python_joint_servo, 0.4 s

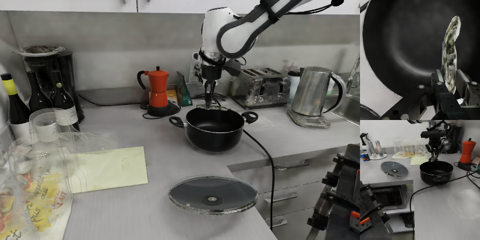R joints -24 36 25 -102 -24 135 -13, 661 -23 167, 2 -3 -100, -44 90 -4, 22. Camera 254 653 509, 56 -69 -47, -77 -64 2
arm.servo_j([-0.427, 0.634, 0.438, -1.784, -0.417, 2.360, -0.228])
arm.gripper.move(0.022)

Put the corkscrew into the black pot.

arm.servo_j([-0.475, 0.709, 0.434, -1.765, -0.417, 2.395, -0.307])
arm.gripper.move(0.000)
